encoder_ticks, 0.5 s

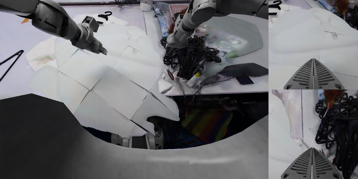R joints 6 -59 -87 -106 140 -31 -63, 445 -186 169, 37 5 -93, -4 -100 -7, 0. L joints -57 69 148 -125 -111 26 26, 402 201 203, 49 -23 -84, -41 -91 0, 0. Base. Head 0 60. Camera -110 26 653, 50 1 -87, 0 -100 -1
2119,1382,1054,838,3641,1692,1335,0,1403,2828,3735,628,782,2340,2340,0,0,0,2048,2048,2728

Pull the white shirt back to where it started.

2152,1414,972,837,3718,1964,1331,0,1403,2828,3735,628,782,2340,2340,0,0,0,2048,2048,2727
